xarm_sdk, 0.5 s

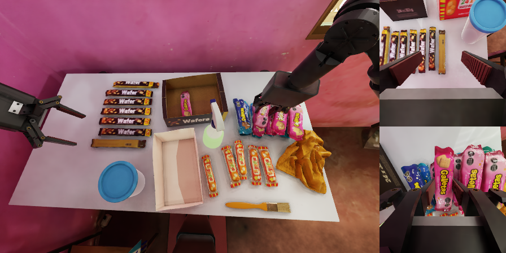R 449 -245 72, 20 -6 -98, -28 -96 0, 38. L 333 360 155, 0 -47 -88, -100 0 0, 83. Camera 168 -13 582, 39 6 -92, 3 -100 -5
right.set_servo_cartesian([449.0, -245.1, 72.1, 179.8, -12.1, -16.3])
right.set_gripper_position(379)
left.set_servo_cartesian([332.7, 359.8, 154.9, -179.8, -28.0, -89.8])
left.set_gripper_position(827)

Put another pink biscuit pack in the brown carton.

right.set_servo_cartesian([449.0, -245.3, 72.0, 179.7, -12.1, -16.3])
right.set_gripper_position(327)
left.set_gripper_position(849)
